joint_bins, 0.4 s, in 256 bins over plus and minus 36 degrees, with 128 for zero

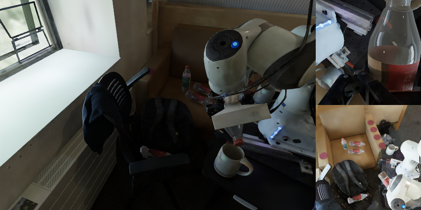R joints 55 -17 -1 -162 -12 117 115, 168 163 153, -13 -48 -87, 79 48 -38, 62. Camera 119 683 588, 43 -63 -65, -82 -57 1

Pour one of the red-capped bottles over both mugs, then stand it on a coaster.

130 130 126 129 127 127 130 64
